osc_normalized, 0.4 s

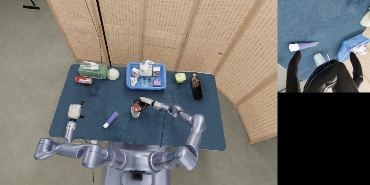R 396 35 135, -61 78 -11, 79 62 2, 51, tips -32 93 118, -50 132 136, -46 76 90, -56 72 72, -63 75 51. L 348 431 176, 41 -54 -73, 89 4 46, 96, tips 30 74 132, 44 155 136, 39 78 82, 46 79 64, 56 80 46. Camera -110 17 1359, 47 1 -88, 4 -100 2

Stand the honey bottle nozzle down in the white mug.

[-0.002, 0.000, -0.042, 0.000, 0.000, 0.000, 0.93, 0.000, 0.000, 0.000, 0.000, 0.000, 0.000, 0.000, 0.000, 0.000, 0.000, 0.000, 0.000, 0.000, 0.000, 0.000, 0.000, 0.000, 0.000, 0.000, 0.000, 0.000, -0.99, 0.000, 0.000, 0.000, 0.000, 0.000, 0.000, 0.000, 0.000, 0.000, 0.000, 0.000, 0.000, 0.000, 0.000, 0.000]
